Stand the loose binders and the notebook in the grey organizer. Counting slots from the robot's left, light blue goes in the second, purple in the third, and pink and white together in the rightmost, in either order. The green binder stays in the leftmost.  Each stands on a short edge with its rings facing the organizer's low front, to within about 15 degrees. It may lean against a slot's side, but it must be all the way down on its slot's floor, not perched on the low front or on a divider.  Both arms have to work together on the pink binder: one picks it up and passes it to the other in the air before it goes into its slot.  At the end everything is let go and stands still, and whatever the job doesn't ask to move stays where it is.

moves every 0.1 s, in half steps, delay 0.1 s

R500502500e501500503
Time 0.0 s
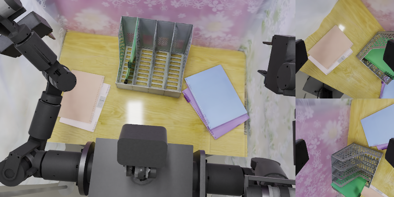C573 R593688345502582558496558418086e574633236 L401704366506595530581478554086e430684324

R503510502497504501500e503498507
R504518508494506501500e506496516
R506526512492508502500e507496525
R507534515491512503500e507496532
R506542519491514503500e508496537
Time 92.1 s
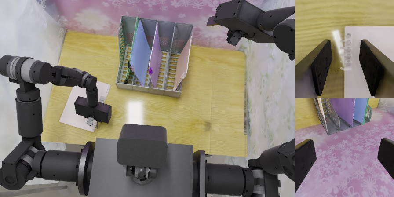C573 R549659355467583546412456516069e592634268 L432803311488593464405499530029e416670324

L498504499
L500506500
L500506500
L500504500
L500504500
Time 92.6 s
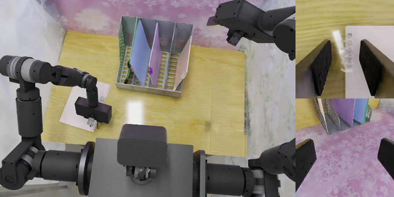C573 R549659355467583546412456516069e592634268 L432804311488593464405500530029e415671325

L500504500
L500506500e487508508
L500506500e487510508
L499504497
L500504500
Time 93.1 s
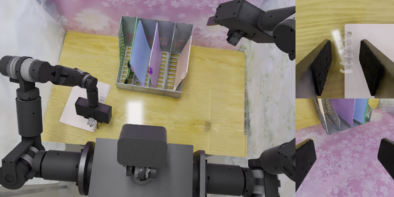C573 R549659355467583546412456516069e592634268 L432806311488593464405499530029e414673326

L500504500
L500506500
L500506500
L498504499
L500500500
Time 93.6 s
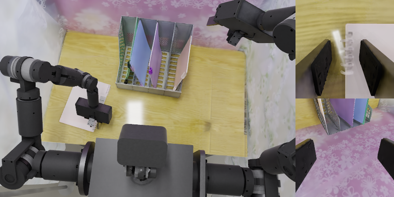C573 R549659355467583546412456516069e592634268 L432806311488593464404499530029e414674327

L500500500
L500500500
L500498500
L499496502
hold
L500500500500500500471
L500500500500500500471
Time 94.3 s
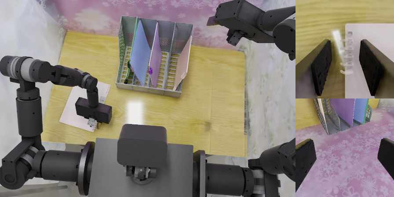C573 R549659355467583546412456516069e592634268 L432806311488593464405499530006e414673326

L500500500500500500494
L500500500500500500495
L500500500500500500495
L500500500500500500495
L500474500
L500450500
L501444503
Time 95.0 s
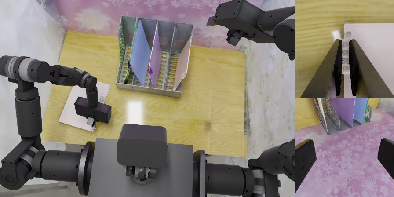C573 R549659355467583546412456516069e592634268 L432803311488593464405499530006e413671325

L500442500
L500468500
L501494503
hold
hold
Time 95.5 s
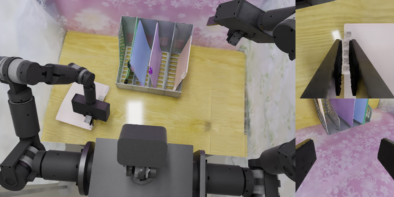C573 R549659355467583546412456516069e592634268 L431794311488593465405499531006e411663321

hold
L501492506e502494494
L504474522506498499495e506474480
L508452542514496497495e512452458
L513430558519494496495e516436438
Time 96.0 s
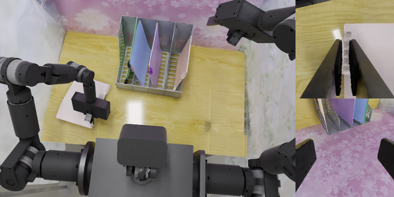C573 R549659355467583546412456516069e592634268 L433790314489594467405499530006e412660317

L518410569525492495495e520430419
L523396572527492492495e520428402
L529384571531492487495e520434390
L532376566535492485495e519444382
L532376559535492485495e519458382
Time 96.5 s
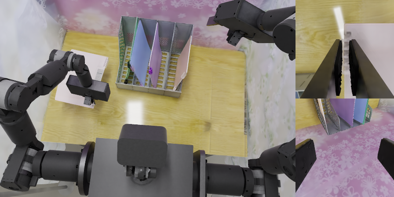C573 R549659355467583546412456516069e592634268 L439763332498600491403501523006e417643294

L532382549533494484495e518472390
L528396537527498485495e513482407
L523418526522498489495e510492429
L513452514515498493495e505496457
L504482505505500496495e501498484
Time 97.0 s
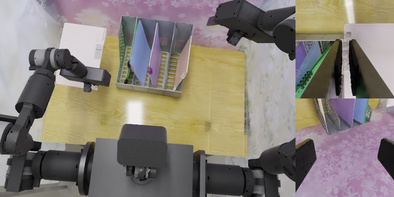C573 R549659355467583546412456516069e592634268 L446736342511598517402508520006e421636270

hold
hold
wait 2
L508496503502508501495e500500500
L529486508509528504495e495498497
L554474513518550505495e489498495
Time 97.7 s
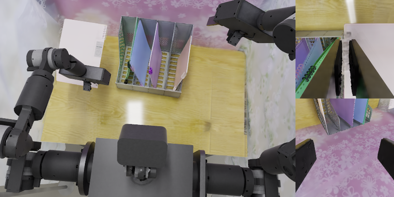C573 R549659355467583546412456516069e592634268 L447735343512598518404507526006e420636268

L577460515524568504495e485496494
L597450511529578503495e482496495
L608442502534580504495e480496494
L608436492535578505495e480496494
L597438487532568503495e482496495
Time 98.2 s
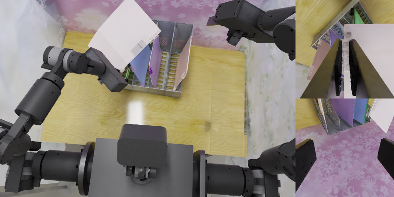C573 R549659355467583546412456516069e592634268 L472722345525592531443488581006e417635266

L577448483525552503495e487498498
L545468488514530500495e491498499
L516490494506510499495e496500499
L503498499
hold
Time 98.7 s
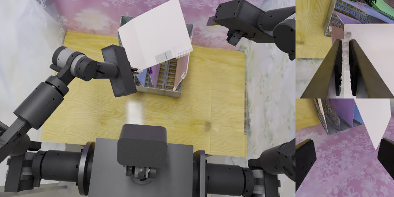C573 R549659355467583546412456516069e592634268 L486713342535587535473473592006e414635266

hold
hold
L507502500498502499495e502500508
L526508498492510494495e503502531
L546514498485520490495e503508558
L562518499481526485495e503514580
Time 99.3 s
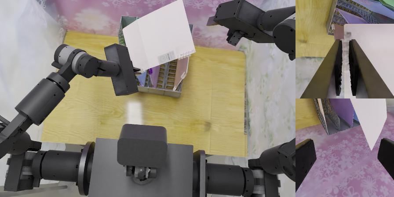C573 R549659355467583546412456516069e592634268 L489714342539587530478477595006e414636271

L573520500478532480495e503524597
L577518505477532474495e504534607
L575514511479530471495e502544606
L569512513483528469495e501552600
L558512518486522468495e500554588
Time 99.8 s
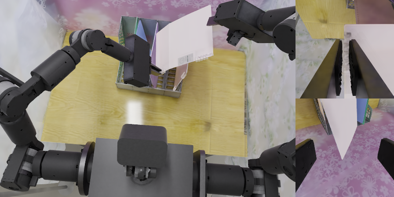C573 R549659355467583546412456516069e592634268 L509718344563578500505497600006e415644296

L545510519488516472495e500552573
L532506517492512477495e500544553
L519506511495506487495e500528532
L507504505e500510510
hold
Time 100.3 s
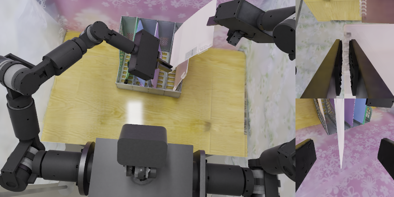C573 R549659355467583546412456516069e593634268 L519720348576563486517502599006e415654311

hold
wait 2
R494518513e503500499
R482558536e507502505
R475588546e507502507
R483572532500498500500e507502505
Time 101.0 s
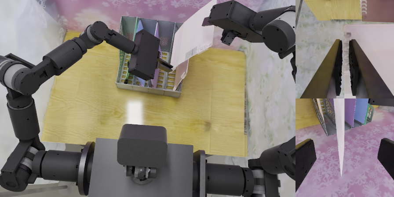C573 R546667360467583546411456516069e593635269 L519720348576563485517502599006e415655312

R494530513e503500502
R501506503
R500500500
hold
hold
R500500500500500500460
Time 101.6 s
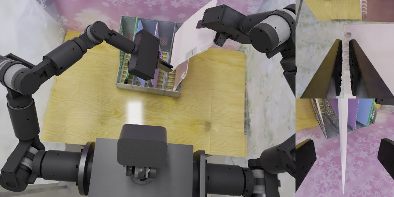C573 R545675363467583545411456516069e594635270 L519720348576563485517502599006e415655312

R500500500500500500460
R500500500500500500460
R500500500500500500467
R500500500500500500489
hold
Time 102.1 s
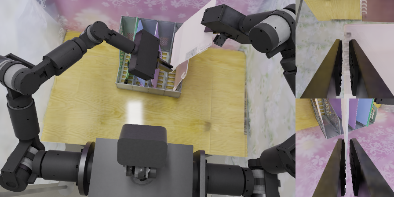C573 R544674363467583545412456516004e594635270 L519720348576563485517502599006e415655312

hold
hold
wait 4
L500500500500500500523
L500500500500500500523
L500500500500500500509
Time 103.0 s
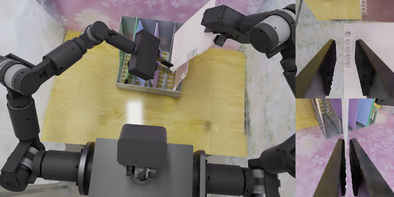C573 R545675363467583545411457515003e594635270 L519720348577563485517502599024e415654311

hold
hold
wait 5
L488496499501502503500e500494493
L460486499503504509500e502478477
L428472499505504518500e502462455
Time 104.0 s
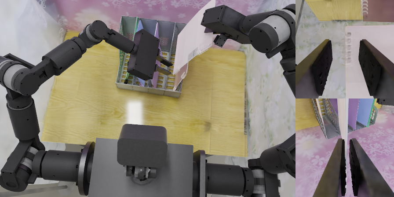C573 R545675363467583545411457515003e594635270 L515718348574565485519502598028e415652308

L406458495506502523500e504454442
L399448491505500525500e503456436
L413448488502498518500e502466445
L444466493502496511500e501478464
L481486496e500492486
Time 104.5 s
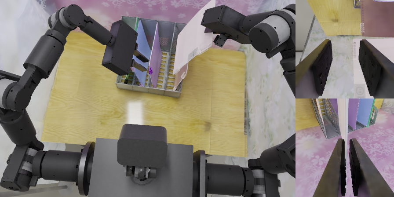C573 R545675363467583545411457515003e594635270 L494707346563577487518502598028e415643297

L497496501
hold
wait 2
R498520510499502497498e495502507
R493570534496508488498e481508528
R487632554493514478498e459518552
